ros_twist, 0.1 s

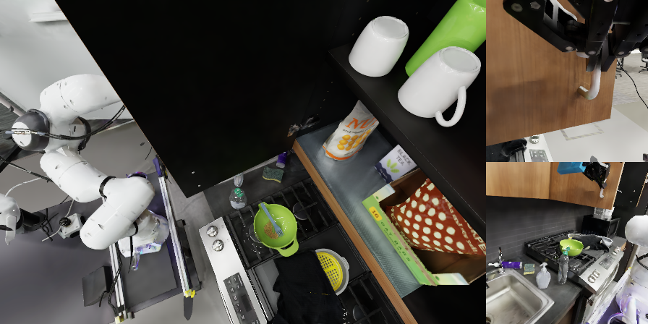R 263 1 731, -24 -76 -60, -95 30 0, 10. Camera 293 -342 1357, 17 42 -89, 93 -37 0

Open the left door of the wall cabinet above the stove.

twist: {linear: {x: 0.005, y: 0.018, z: -0.018}, angular: {x: 0.04, y: 0.00, z: 0.02}}
gripper: {position: 0.034}
